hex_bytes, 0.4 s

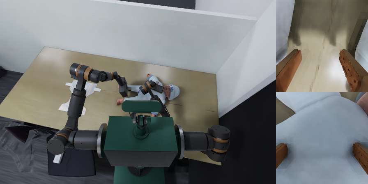R 143 1040 616, 19 90 39, 90 0 -44, 72. L -101 1110 617, 21 98 1, 6 -1 -100, 41. Camera 1141, 0 87 49, 100 0 0

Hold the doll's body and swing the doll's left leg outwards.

8008008008008008000008026F97F780180E7FF017
